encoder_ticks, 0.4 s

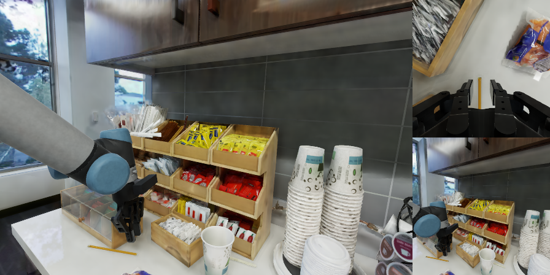R joints -183 -73 115 -137 -99 60, 538 73 76, 7 -15 -99, -89 -46 0, 26. Camera 232 -410 442, 79 60 -15, 61 -79 4
-29,1218,3359,490,926,2731,26

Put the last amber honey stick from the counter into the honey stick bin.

-23,1268,3383,417,926,2736,26
